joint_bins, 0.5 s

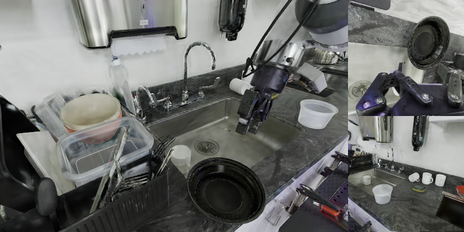R joints 28 -14 9 -152 45 143 -8, 325 315 277, -7 43 -90, -12 89 44, 72. Camera 114 668 550, 73 -46 -51, -55 -84 -3

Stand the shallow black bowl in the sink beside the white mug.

141 154 133 125 166 157 98 128
